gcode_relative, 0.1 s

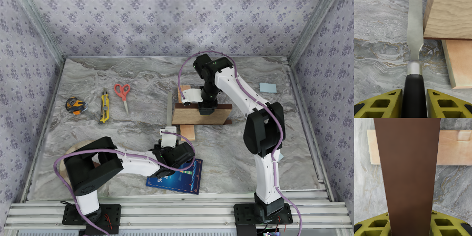R 375 -102 127, -1 13 -99, 100 6 0, 22. L 273 34 47, 80 0 -59, 0 -100 -1, 20. Camera -144 3 971, 49 0 -87, 0 -100 0

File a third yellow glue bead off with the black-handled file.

T1 G91 G1 X0.0 Y0.0 Z0.0 A0.0 B0.0 C0.0 S0.0
T2 G91 G1 X-6.5 Y-0.9 Z-0.5 A0.3 B0.2 C-0.2 S0.0
